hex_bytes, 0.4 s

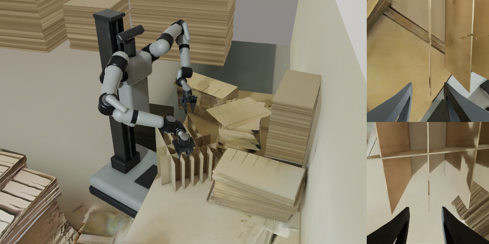R -2 1134 1356, -4 99 10, 95 0 30, 37. L 35 1134 1767, 11 94 -32, -95 0 -31, 36. Camera 1361, 0 56 83, 100 0 0

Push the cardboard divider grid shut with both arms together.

7D07E997381B8047D894F75B83394981380B7D6953
